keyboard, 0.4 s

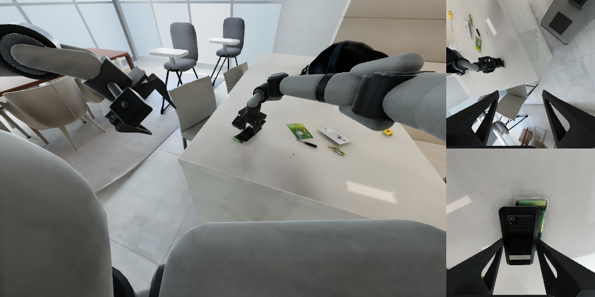R 117 425 540, -2 100 2, -74 -3 68, 58. L -147 194 294, 43 86 28, -69 51 -51, 79. Base. Camera 459, 0 71 71, 100 0 0

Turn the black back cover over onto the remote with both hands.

R> a16 f11 w8 l1 x8
